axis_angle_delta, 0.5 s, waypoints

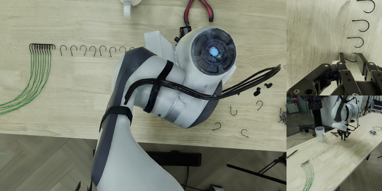R 648 -109 14, -1 0 -100, 99 14 -1, 28. Camera 645 -10 751, -15 2 -99, 1 -100 -2

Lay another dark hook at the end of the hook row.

position: -0.3 -0.1 0.9; rotation: 0.71 -0.70 -0.06 0.4; gripper: 5.4
